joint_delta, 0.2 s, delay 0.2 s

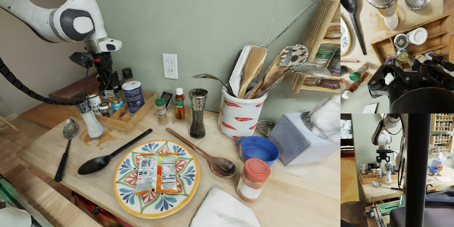R joints 27 5 -19 -129 3 135 20, 530 72 139, 0 1 -100, 28 96 1, 67. Camera 108 -494 449, 68 43 -59, 48 -87 -8

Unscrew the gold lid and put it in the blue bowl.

R499523500495511524492499
